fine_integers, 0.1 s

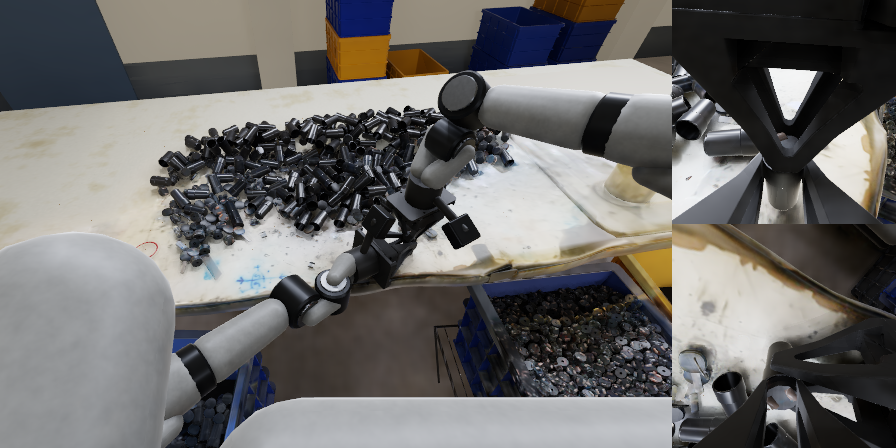R 488 -81 524, 3 2 -100, -53 85 0, 17. L 487 -75 502, 53 -84 -11, -84 -54 0, 24. Base. Camera 65 58 972, 71 0 -71, 0 -100 0
48817,-8074,52414,-8582,29838,160,1749,48711,-7539,50156,17182,-9431,15322,2386,0,0,0

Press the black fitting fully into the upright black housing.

48391,-8263,52218,-8819,29932,86,0,48697,-7552,50154,17179,-9423,15310,0,-1,0,3
